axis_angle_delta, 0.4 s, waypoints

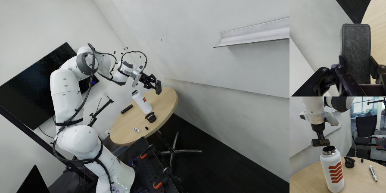R 529 411 194, 34 -35 -87, -65 58 -48, 43. Camera 261 -606 593, 13 92 -36, 77 -32 -55

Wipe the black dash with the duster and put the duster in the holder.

position: 4.2 -2.8 10.0; rotation: 0.06 -1.00 -0.04 23.2; gripper: 0.3
